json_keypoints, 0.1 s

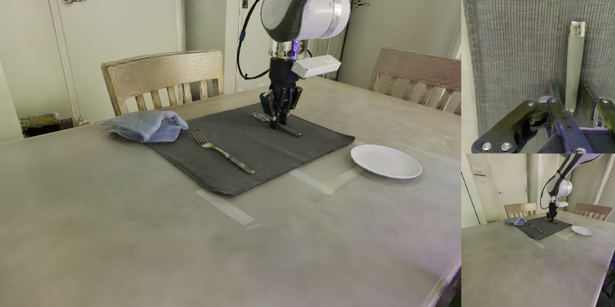R 682 -86 15, -1 0 -100, -1 100 0, 30. Camera 199 512 330, 65 -59 -48, -65 -76 5
{"arm": {"points": [684.1, -85.3, 135.0, 682.7, -110.6, 15.1, 682.2, -60.7, 15.0]}}

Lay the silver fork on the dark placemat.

{"arm": {"points": [684.3, -83.9, 138.0, 683.1, -109.0, 18.1, 682.7, -59.4, 18.0]}}
